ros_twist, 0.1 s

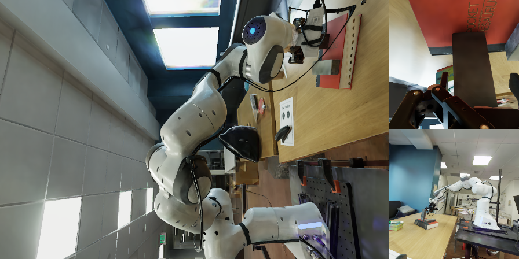R 640 -70 125, 25 65 -72, -91 40 4, 80. Camera 208 -823 499, 16 99 5, 0 5 -100

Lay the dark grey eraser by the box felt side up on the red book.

twist: {linear: {x: 0.005, y: 0.004, z: 0.010}, angular: {x: 0.00, y: 0.00, z: 0.00}}
gripper: {position: 0.080}
